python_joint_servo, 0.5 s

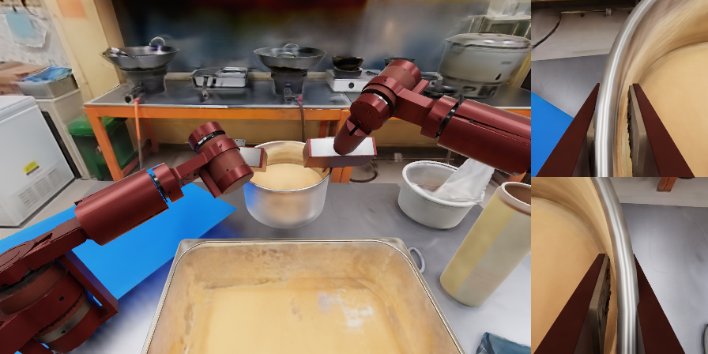R joints 29 92 -4 -40 73 67 45, 781 -164 255, 64 0 -77, 2 -100 1, 6. L joints -16 108 -19 -39 -38 67 -50, 798 54 251, 74 -13 -66, -17 -99 0, 10. Base. Camera 223 -1 614, 82 0 -57, -1 -100 -1
right.servo_j([0.506, 1.605, -0.064, -0.695, 1.272, 1.170, 0.784])
right.gripper.move(0.006)
left.servo_j([-0.279, 1.890, -0.333, -0.676, -0.662, 1.169, -0.868])
left.gripper.move(0.010)
base.move(0.000, 0.000, 0.000)

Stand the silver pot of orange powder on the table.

right.servo_j([0.332, 1.617, -0.143, -0.703, 1.167, 1.015, 0.898])
right.gripper.move(0.000)
left.servo_j([-0.105, 1.862, -0.171, -0.650, -0.600, 0.982, -0.980])
left.gripper.move(0.000)
